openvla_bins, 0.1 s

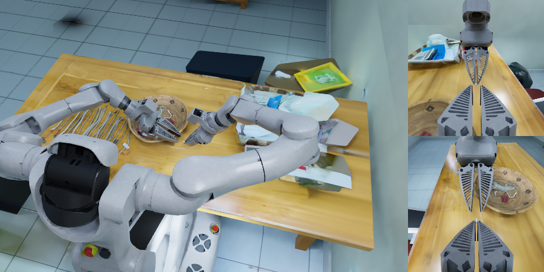R -69 28 1303, -54 36 76, 29 -77 57, 5. L -116 5 1296, 78 54 31, -30 77 -57, 21. Camera 1150, -1 -60 -80

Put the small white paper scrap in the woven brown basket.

128 128 128 128 128 128 6 131 130 130 128 128 128 44
